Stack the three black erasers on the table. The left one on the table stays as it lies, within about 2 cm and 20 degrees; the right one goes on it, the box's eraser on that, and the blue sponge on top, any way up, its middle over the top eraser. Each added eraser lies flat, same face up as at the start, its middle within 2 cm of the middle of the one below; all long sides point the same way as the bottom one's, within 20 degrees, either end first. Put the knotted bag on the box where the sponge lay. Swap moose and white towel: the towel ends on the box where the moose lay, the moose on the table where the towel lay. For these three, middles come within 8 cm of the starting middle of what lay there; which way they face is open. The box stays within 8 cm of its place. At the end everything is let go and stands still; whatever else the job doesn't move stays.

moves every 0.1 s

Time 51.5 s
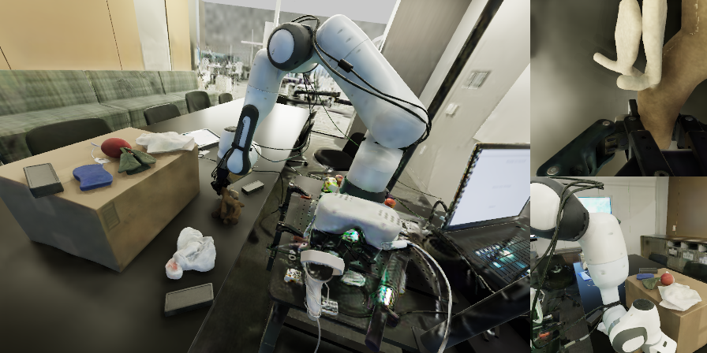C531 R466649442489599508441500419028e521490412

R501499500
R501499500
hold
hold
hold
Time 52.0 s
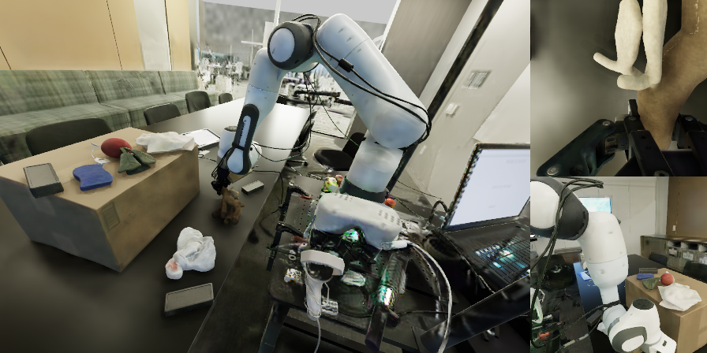C531 R466649442490599508442500419028e521489412

R500501500500500500540
R500501501501500500540
R502486499501500500540
R503472498501500500539
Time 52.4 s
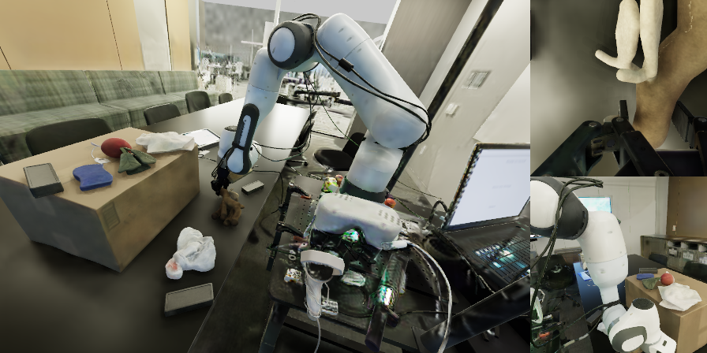C531 R466648442489599508442500419050e522488411

R506457497501496499532
R508448496501492498522
R513445496501485495513
R516446497501480494500
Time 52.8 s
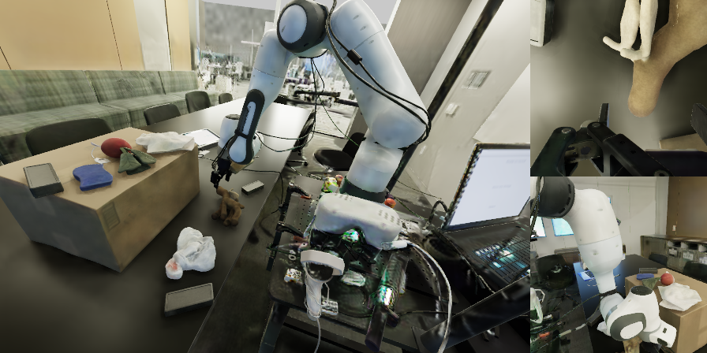C531 R467635442490599509450502413077e527477409

R522450501501477493500
R526454506501476494500
R532460511501475494500
R535465515501475494500
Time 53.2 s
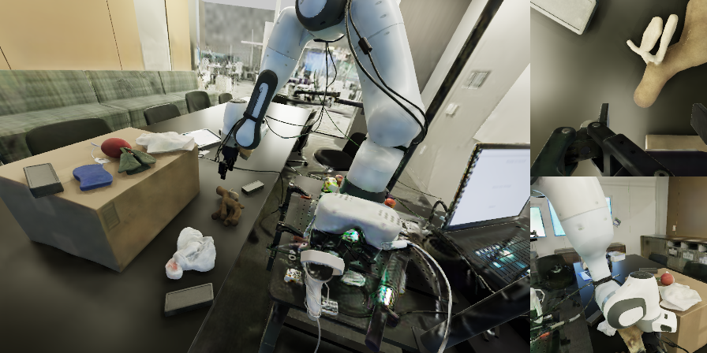C531 R473622444493599508474506404077e536466409

R538473519500474494500
R539479522500474494500
R539487525500474494500
R538492526500474495500
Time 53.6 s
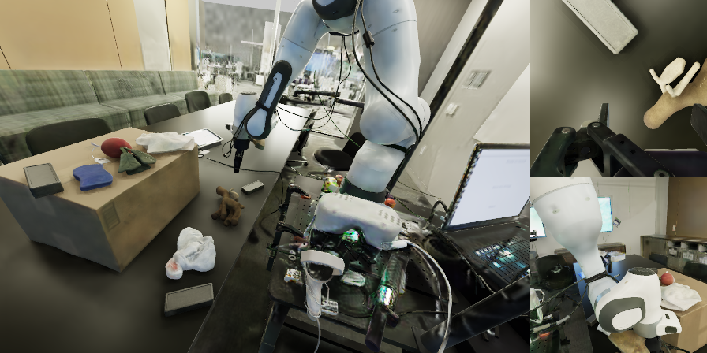C531 R486616451497600508501508400077e546460413

R537498527500474495500
R535502527500475495500
R533510526499475495500
R530516525499475496500
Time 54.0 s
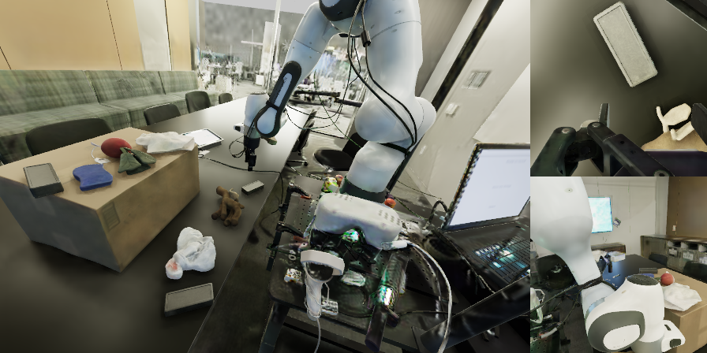C531 R498616459501600507528507404077e553460418

R524526522499474496500
R519536520498474496500
R511545517498474496500
R504551517498475496500
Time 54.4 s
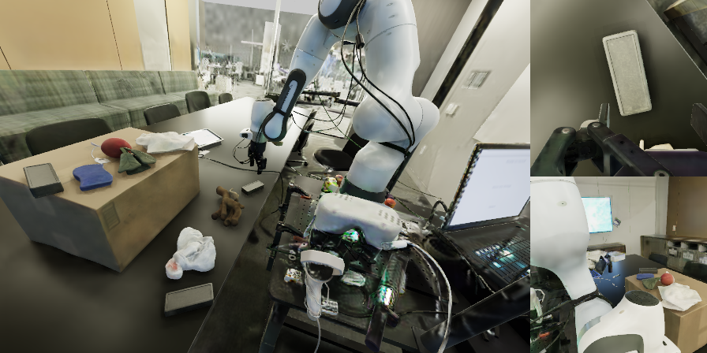C531 R507624462504600506553503415077e555464423

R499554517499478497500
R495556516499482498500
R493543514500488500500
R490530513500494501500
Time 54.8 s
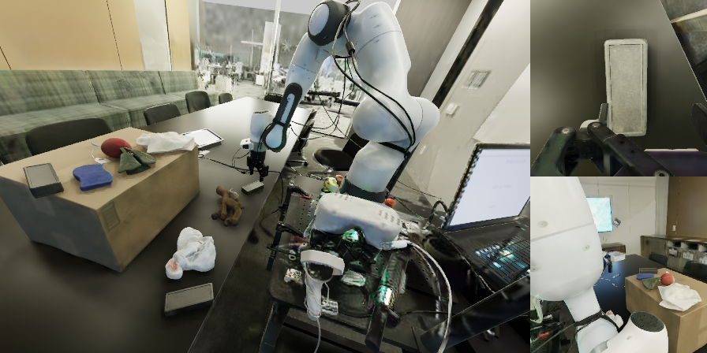C531 R509636463507600504567499426077e553473430

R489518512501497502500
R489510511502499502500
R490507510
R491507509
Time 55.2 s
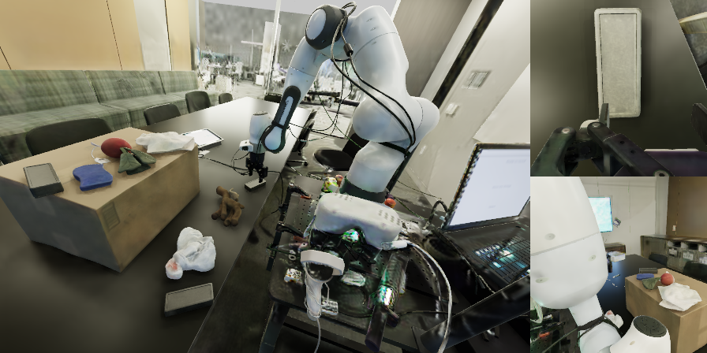C531 R508637465506600505568499427077e552475431

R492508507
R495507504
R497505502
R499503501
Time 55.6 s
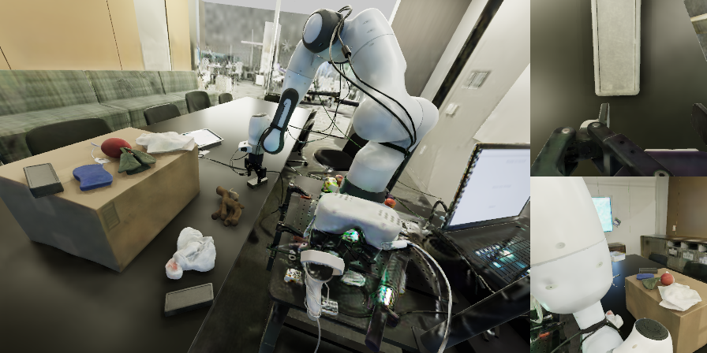C531 R506639466505600505569501427077e550477432

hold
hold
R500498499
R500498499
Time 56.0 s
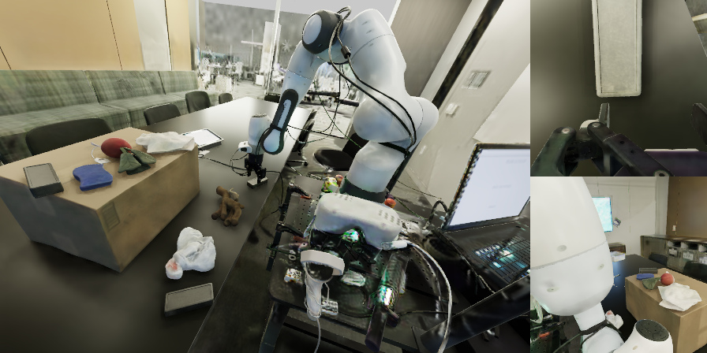C531 R506640466505600506568501427077e550478432

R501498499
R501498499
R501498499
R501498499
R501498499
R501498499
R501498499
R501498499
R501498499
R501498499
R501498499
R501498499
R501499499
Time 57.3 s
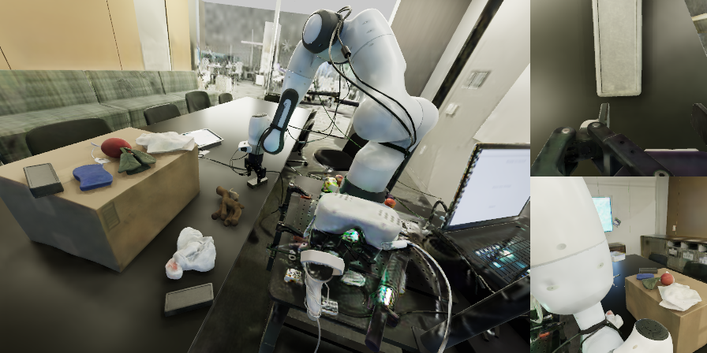C531 R506639466505600506568501427077e550477432

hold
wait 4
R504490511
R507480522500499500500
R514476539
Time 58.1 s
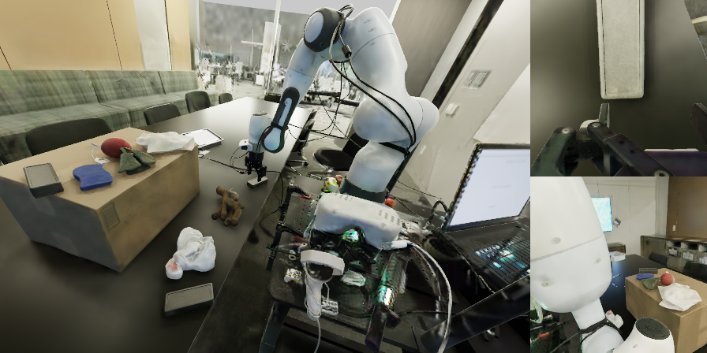C531 R507637469505600507568502427077e552476432

R519476552499497499500
R517499544498498499500
R511522531497498500500
R503528513496498500500
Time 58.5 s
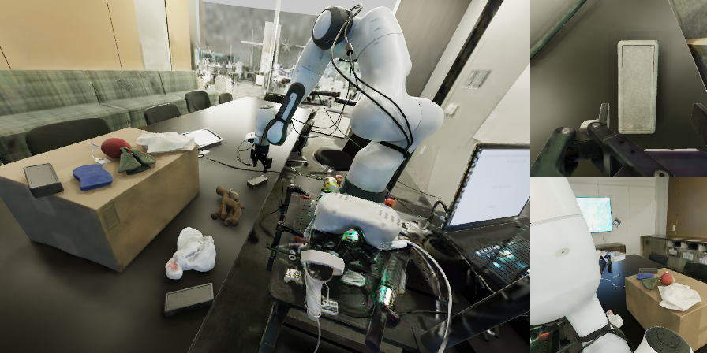C531 R514633482505599509569503428077e559475434

R496527503496499500500
R493520502497499500500
R493513504
R493509504
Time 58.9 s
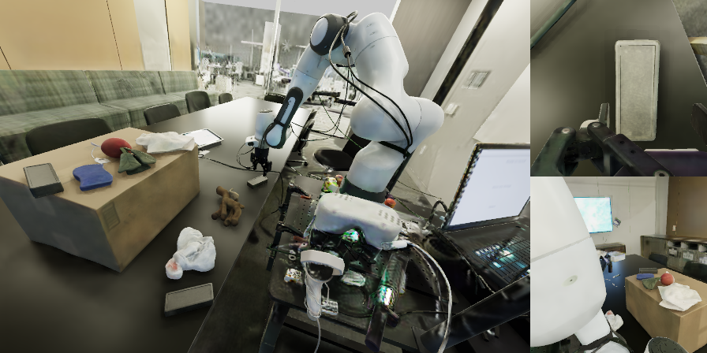C531 R514637482505600507570501428077e558478436

R494508504
R495508502
R498507501
R499504500
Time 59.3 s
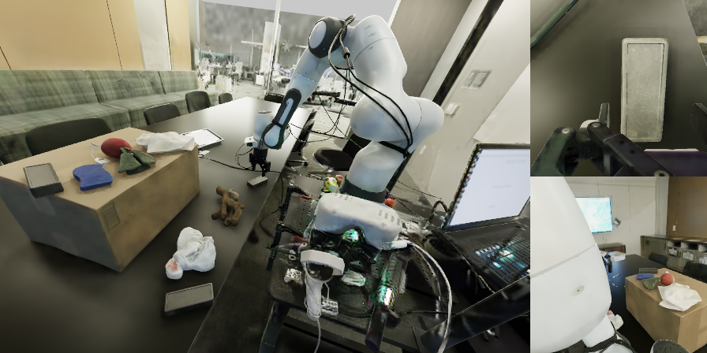C531 R512639482505600506570501429077e558480437

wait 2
R501498499
R502498499
R502498499
R502498499
R502498499
R502498499
R502498499
R502498499
R501498499
R501498499
R500498498
R501498498
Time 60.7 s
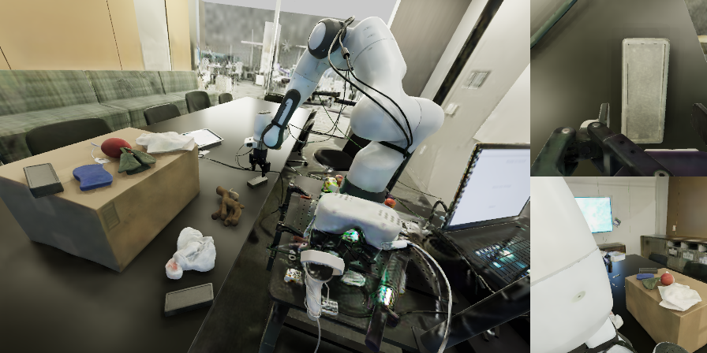C531 R512639482505600505570500428077e558481438

R501498499
hold
hold
hold
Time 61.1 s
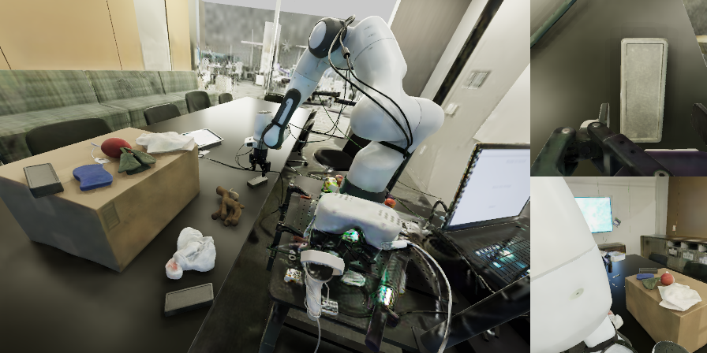C531 R512639482505600506570500429077e558481437

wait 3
R499510502
R499520504500499500500
R499530505
R499539506
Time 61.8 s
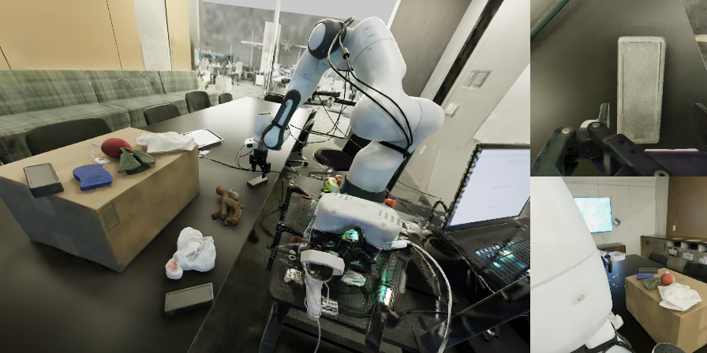C531 R513641481506600504570499429077e558482438

R499542509
R497542511
R495539512503498501500
R493535512503498502500
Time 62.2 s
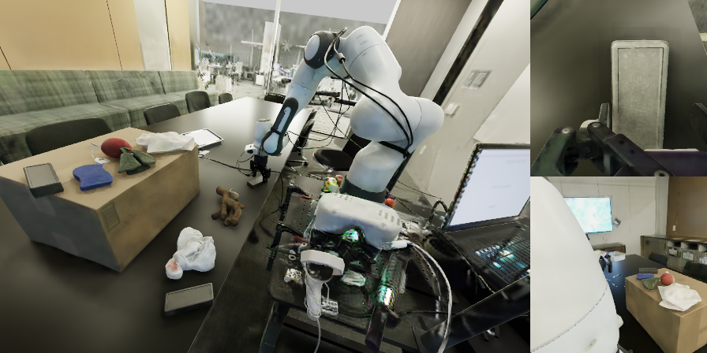C531 R515650481506600502569497428077e557489441

R493527511504497502500
R493520510504497501500
R494511509504498501500
R495505507504498501500
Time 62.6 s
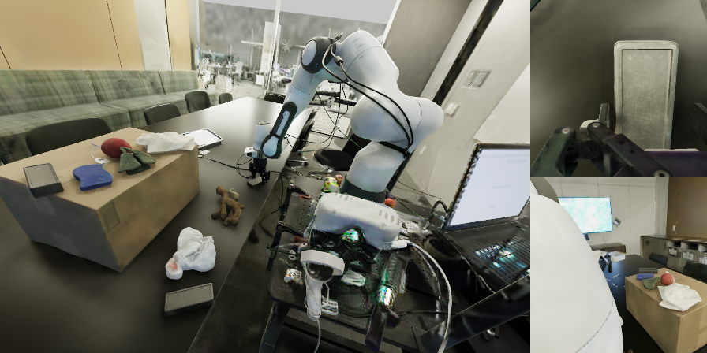C531 R514653481506600502570498428077e556492442

R495504507504498501460
R496505506504498501460
R497505506504498501460
R497505506503498501460
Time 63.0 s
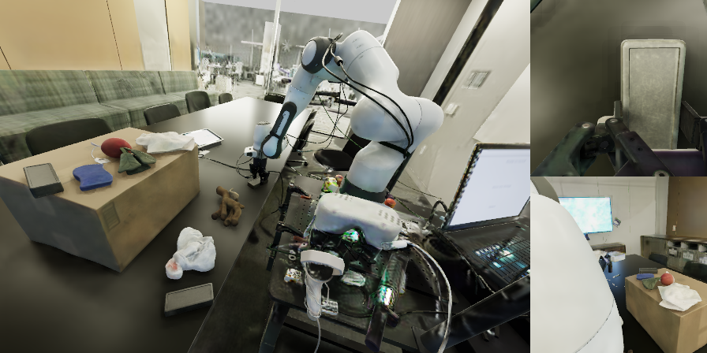C531 R514653482505600503570498428052e556492442

R498505506503498501460
R498505506503498500460
R498505505503499500460
R498505504502500500460
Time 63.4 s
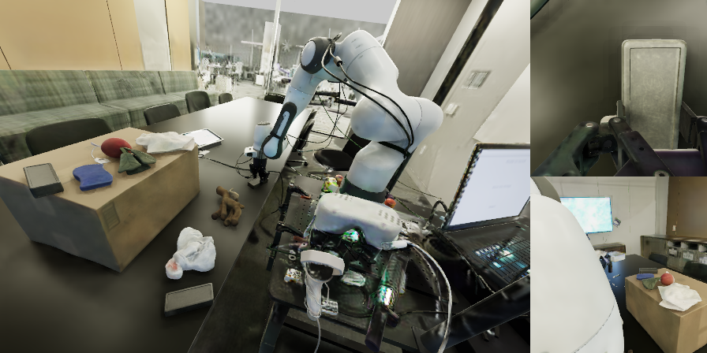C531 R514653482505600505571500430050e555492441

R498505503
R498504503
R498504502
R498504502
R498491502
R498477502
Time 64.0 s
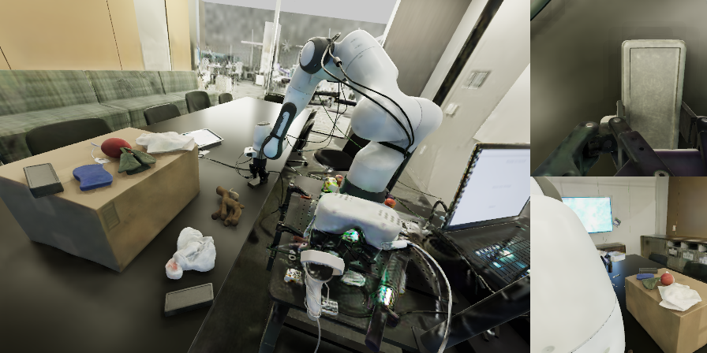C531 R513653483505600506572500430050e555491441

R498458495501503501490
R498442486500504500490
R498441461499506500490
R499446440498507499490
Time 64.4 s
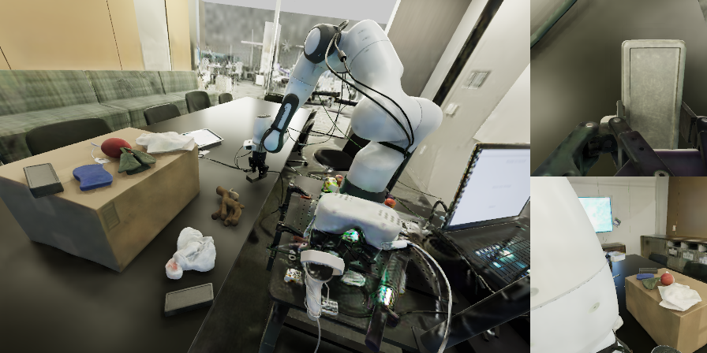C531 R511641481504600508570503428050e555482437

R501460423497507499490
R500471415498507499490
R499478414498507499490
R501481417499507499490
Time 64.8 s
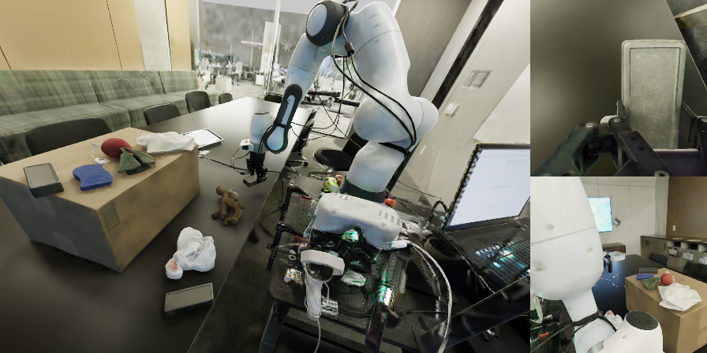C531 R507635458504600505565501424050e550472427

R501481420500507499490
R501480423501507499490
R499480425501507499490
R498480426501507499490
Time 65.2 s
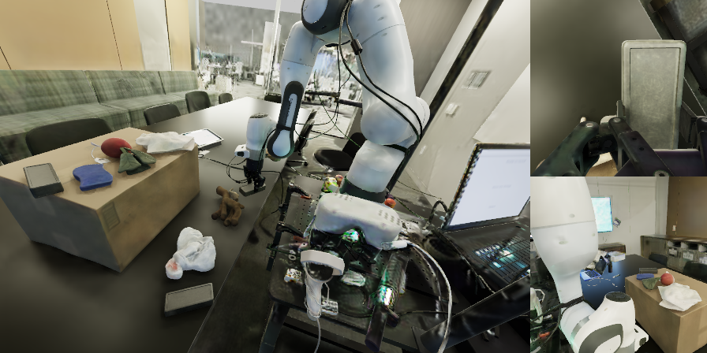C531 R505633434505600504561500421050e542466416

R496481427501507499490
R495482428501507499490
R493483428501507500490
R491485429501508500490
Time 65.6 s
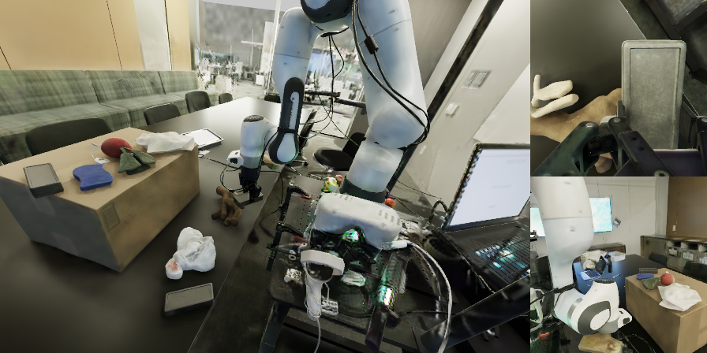C531 R500630411505600504556500417050e535462402

R490486430501508500490
R488487431501508499490
R486488433501508499490
R484489432500508499490
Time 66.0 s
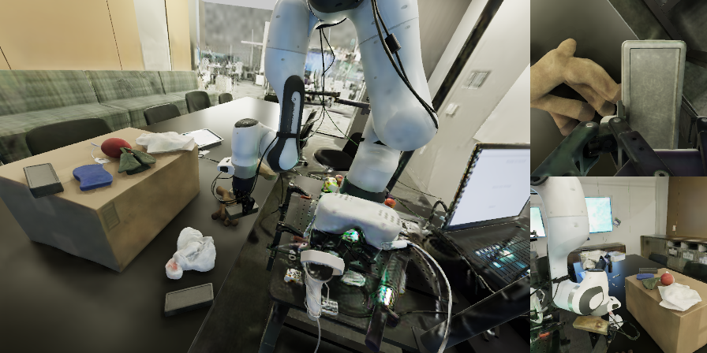C531 R495628390505600504551501414050e531461389

R483491432501508498490
R482492433501508498490
R479493434502508497490
R476494435502508497490
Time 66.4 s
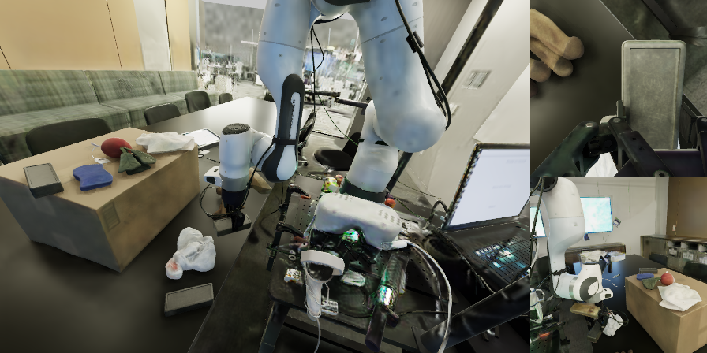C531 R488627368504600502546500411050e528460379

R473495435502508497490
R472498435502508497490
R472501434502508496490
R473503433501508496490
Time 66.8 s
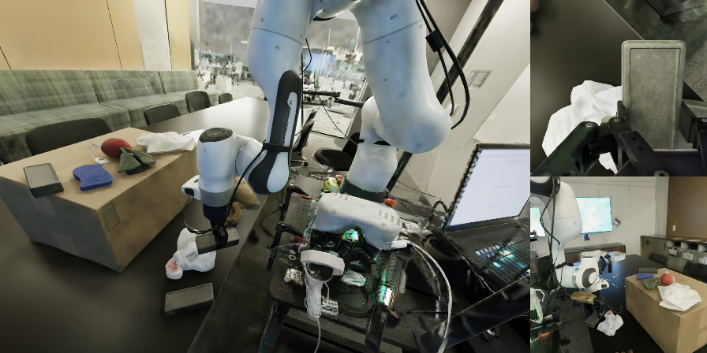C531 R479624348503600503540501409050e526461370

R473506432501508496490
R472507431501508496490
R475522438501508495490
R478536444501508495490
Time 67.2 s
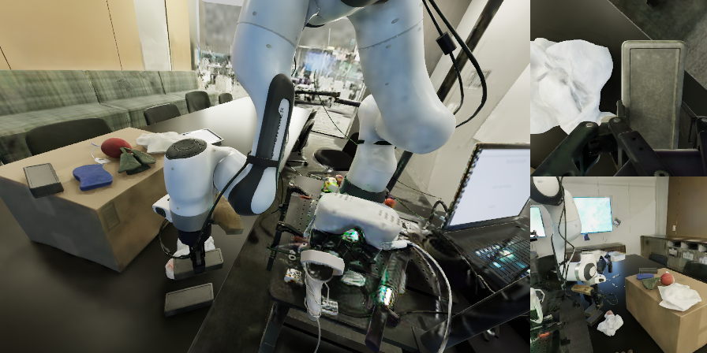C531 R470626329503600503535502406050e522467361

R486547463500507495490
R492553479500506495490
R496550493501505496490
R497544498501504497490
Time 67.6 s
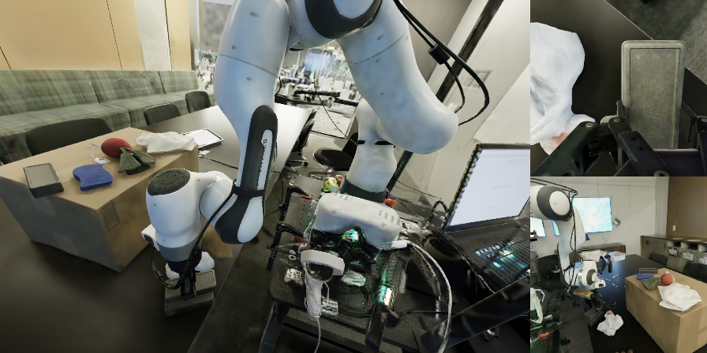C531 R468639322506600503532501405050e516478356

R497529498500503498490
R497517496
R497508496
R498503497
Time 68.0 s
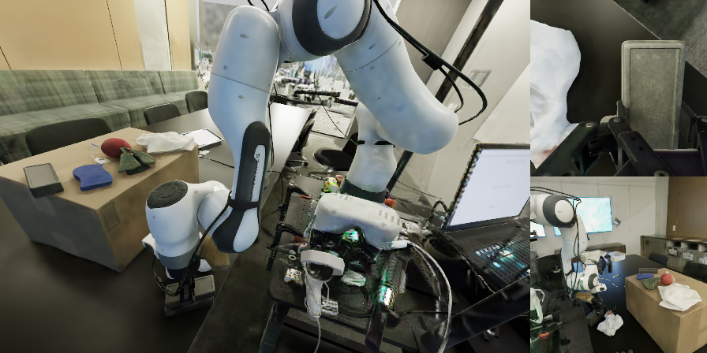C531 R467644322506600503531501405050e513483355

R499501497
R501502498
R502502498
R502502498
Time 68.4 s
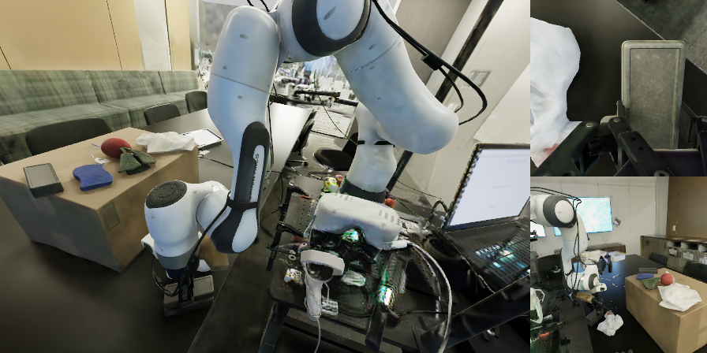C531 R466644322506600503530501405050e513483355

R502501498
R502500499
hold
hold
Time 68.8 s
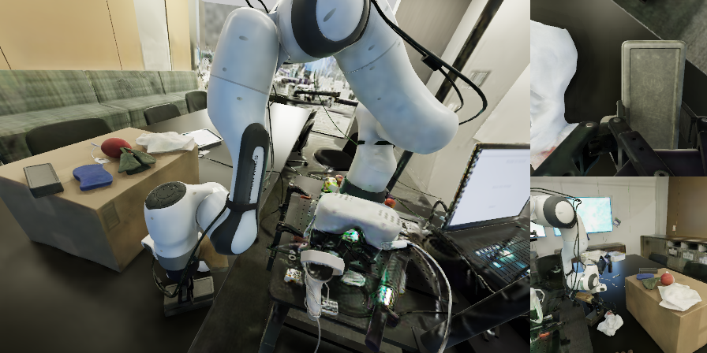C531 R467645321507600503529501404050e513484355

hold
hold
hold
hold
hold
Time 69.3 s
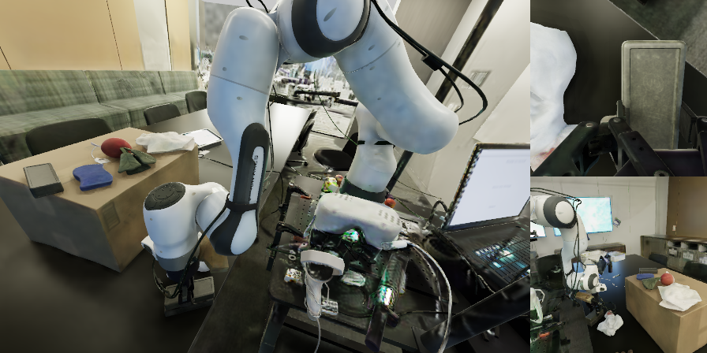C531 R467645321507600503529501404050e513484355

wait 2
R500504501
R500509501
R500509501
R499508500
R498505500500500500526
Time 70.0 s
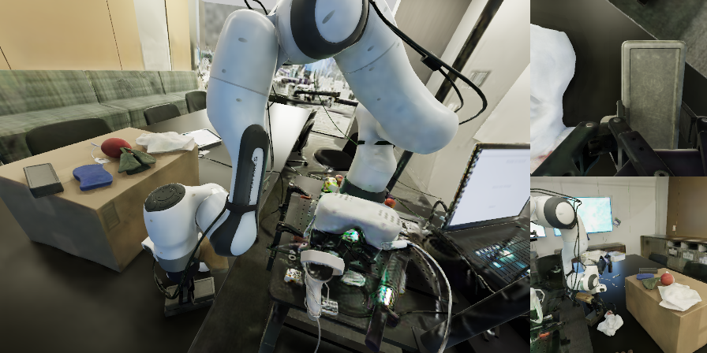C531 R467646321508600503529501404050e513484355

R498504501500500501526
R498488500500500501528
R497473500500501501521
R493451501500506503512
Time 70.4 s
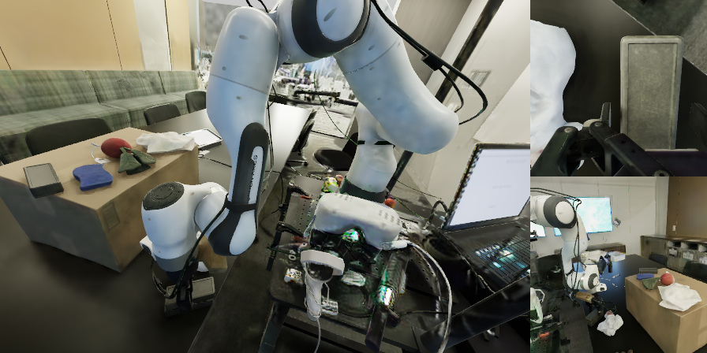C531 R466643320507600503529501404076e514482355

R491433503501511504500
R487422508501515505500
R484419512501517505500
R477423517501518505500
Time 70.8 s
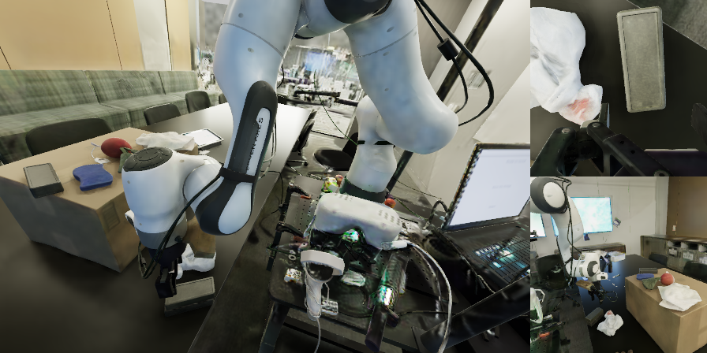C531 R458624320502600503516502401077e521470357

R470430521500518505500
R462440523500519505500
R456448524500519505500
R449453523499519506500
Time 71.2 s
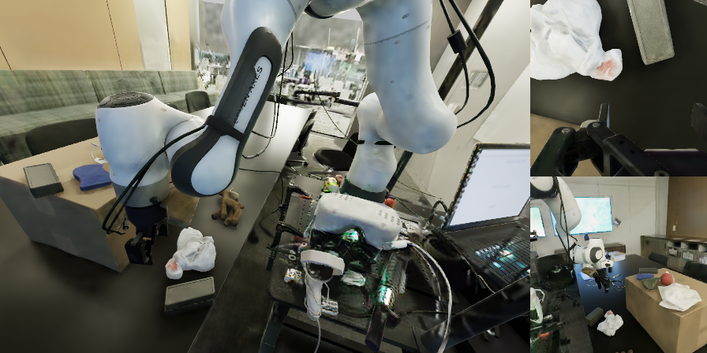C531 R446605327497600503498503400077e527462360

R444456522499519506500
R441458523499519506500
R440459523499519506500
R438459523499519506500
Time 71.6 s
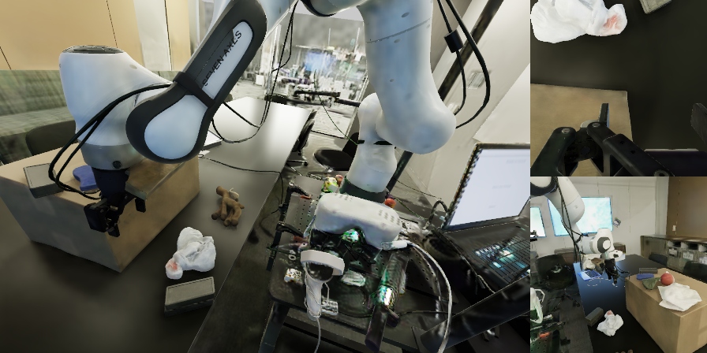C531 R429591333492600502480500402077e528461362

R438460523499519506500
R436461523498519506500
R435463523498519506500
R433466523498519506500
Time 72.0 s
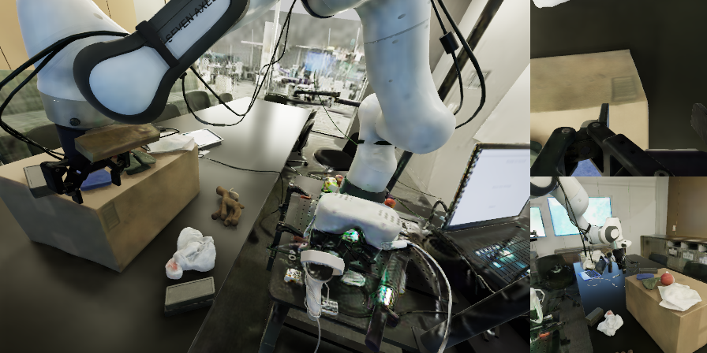C531 R412577339486599502463496407077e526462364

R432467523498519506500
R431468522497519506500
R430468522497519506500
R428484522497519506500
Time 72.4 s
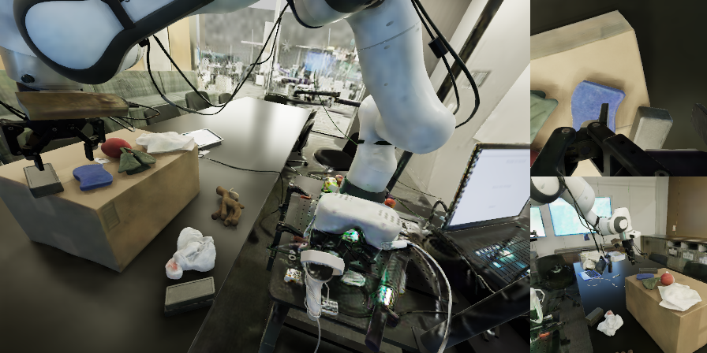C531 R395564346481598502448491415077e521468364

R425500522497519506500
R438525517497516505500
R450544511498513504500
R466541507499509503500
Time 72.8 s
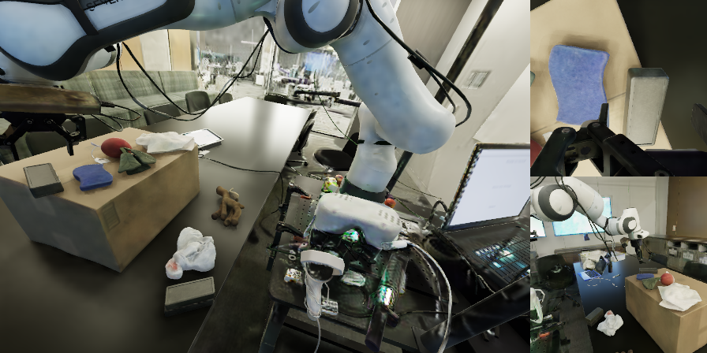C531 R381567350478597501437487424077e513480365

R477528504500506503500
R484512503500504503500
R488502503501503503500
R490499503501502503500
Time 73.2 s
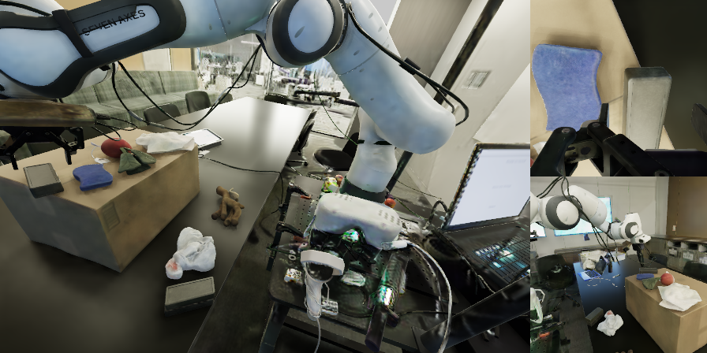C531 R377572350477597501435485425077e510487364

R493501503501502502500
R495504503
R496506503
R497505501
